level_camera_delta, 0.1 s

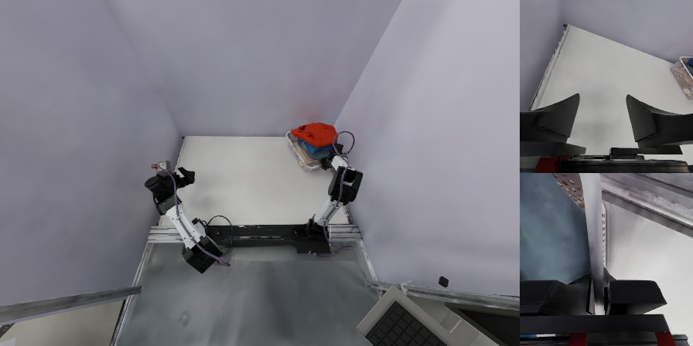R 447 887 614, 23 84 49, 34 40 -85, 11. L -372 728 429, 2 27 96, 94 -33 7, 88. Camera 957, 2 85 52, 100 -3 0

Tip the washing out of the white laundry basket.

R493463486497491494489
